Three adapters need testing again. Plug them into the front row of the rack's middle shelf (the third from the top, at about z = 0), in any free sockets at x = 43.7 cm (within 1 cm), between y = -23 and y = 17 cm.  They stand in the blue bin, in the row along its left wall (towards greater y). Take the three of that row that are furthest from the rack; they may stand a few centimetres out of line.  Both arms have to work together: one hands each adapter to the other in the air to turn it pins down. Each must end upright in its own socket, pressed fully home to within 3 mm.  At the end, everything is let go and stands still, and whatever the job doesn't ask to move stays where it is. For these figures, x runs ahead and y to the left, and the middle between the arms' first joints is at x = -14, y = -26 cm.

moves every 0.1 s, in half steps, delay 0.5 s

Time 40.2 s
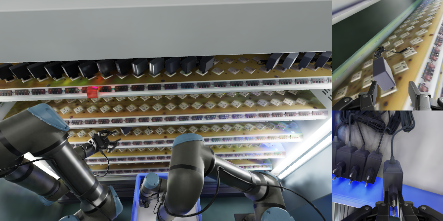C548 R457794320476597491532500405014 L422718396564534568554544428054

R548396568483508517490
R577344598475512529490
R607302613473514539490
R641272614475514549490
R669258599480514555490
R616342558489510535490
R622348539495510538490
R639338522499510542490
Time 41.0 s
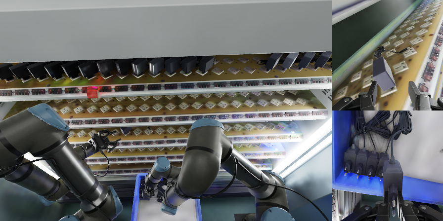C548 R466773332464591482528492404014 L422718396564534568554544428054

R686294516503512555490
R659330493507510545490
R624376482509508536490
R577424482508506523490
R533468491504502510490
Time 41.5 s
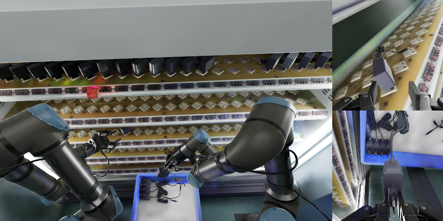C548 R496730349434571477522489403014 L422718396564534568554544428054

R507492499
hold
hold
hold
hold
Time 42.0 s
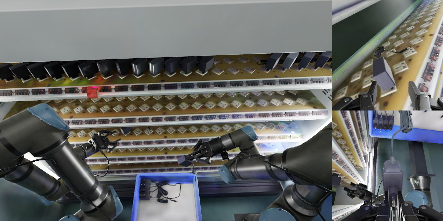C548 R526699348414549485517500401014 L422718396564534568554544428054

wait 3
L513498499500502500500
L552492494494508497500
L611484483486516494500
L665476465478522491500
L702470443473528489500
L727464417471530489500
L735460390469532491500
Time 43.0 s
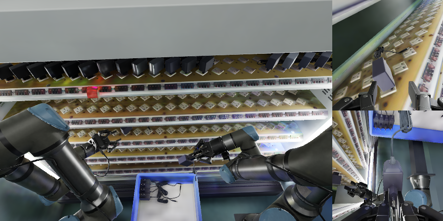C548 R526699348414549485517500401014 L424718396565534568553543427054

L730458368468532492500
L711458350469530494500
L681462345473526495500
L644466355477522497500
L604474383482518498500
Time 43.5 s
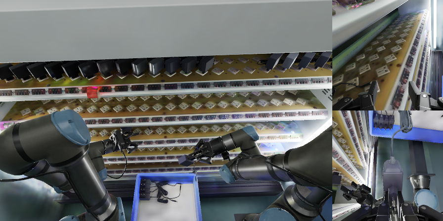C548 R526699348414549485517500401014 L464711384579540547540525412054

L563482421489510500500
L526492467494504500500
L506498492
hold
hold
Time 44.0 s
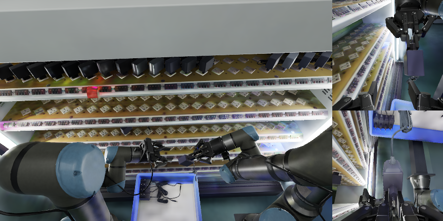C548 R526699348414549485517500401014 L506703352588543520520504402054

hold
L513506505
L544520511501502501500
L575538512
L572538506
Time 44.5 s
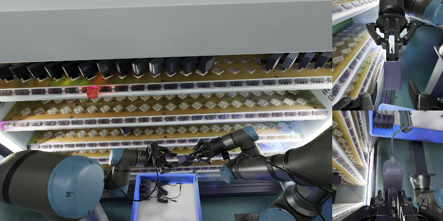C548 R526699348414549485517500401014 L512701345589544515517499401054

L540524501
L511508500
hold
hold
hold
hold
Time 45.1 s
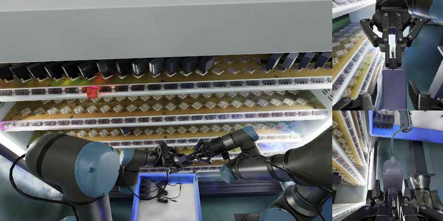C548 R526699348414549485517500401014 L523706347588544515516500401054

L501500499501500499460
L501500499501500499460
L501500499500500500460
L499502499500500500463
L500502500500500500468
L500500500500500500468
R500500500500500500514 L500500500500500500468
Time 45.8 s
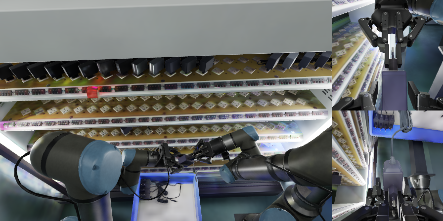C548 R526699348414549485517500401014 L524706347589544515516501401044

R501500499500500500510
R501500499500500500510
hold
hold
hold
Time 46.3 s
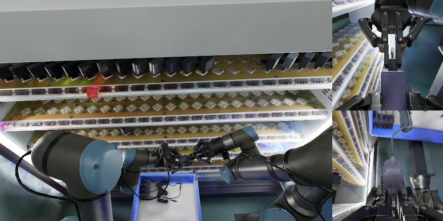C548 R526699348414549485517500401014 L524707347589544515516500401032

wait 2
R507496502
R524488508
R545476513
R558466514
R556464510
R541472505
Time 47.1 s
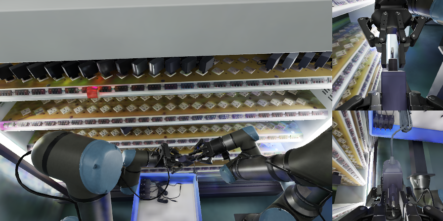C548 R527699347414549485517500401025 L524707347589544515516501401032

R518486502
R504496502
hold
hold
hold
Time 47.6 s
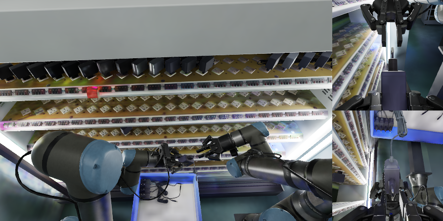C548 R537693349414549485517500401025 L524707347589544515516501401032

L500500500537518507490
L500500500573536513490
L500502500600550518490
L500502500600550518490
L501500499601550517490
L501498499600550515490
L500500497599550517490
